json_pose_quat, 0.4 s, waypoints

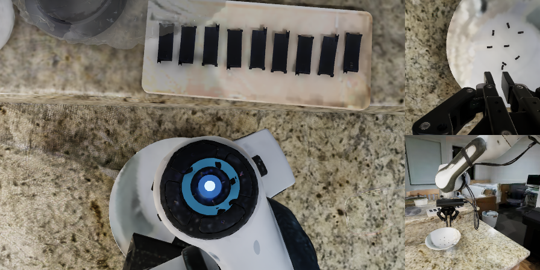R 551 223 102, -2 0 -100, 27 96 -1, 17. Camera 554 222 803, 12 1 -99, 3 -100 -1
{"arm": {"position": [0.551, 0.223, 0.102], "rotation": [0.011, -0.138, -0.990, 0.001], "gripper": 0.017}}

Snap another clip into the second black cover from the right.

{"arm": {"position": [0.505, 0.242, 0.048], "rotation": [0.003, -0.177, -0.984, 0.001], "gripper": 0.016}}
